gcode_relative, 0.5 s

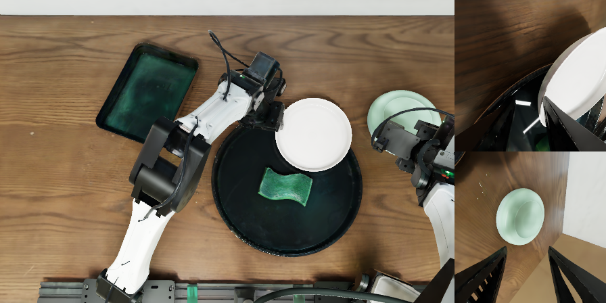R 335 -381 123, 64 -25 -73, 67 -27 69, 62. L 410 -75 26, 4 -45 -89, -34 -85 41, 41. Camera 27 29 905, 33 1 -94, 1 -100 -1

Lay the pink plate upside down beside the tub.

T1 G91 G1 X0.0 Y0.0 Z0.0 A0.0 B0.0 C0.0 S61.8
T2 G91 G1 X0.1 Y-0.1 Z0.6 A-0.1 B-0.1 C0.0 S40.3
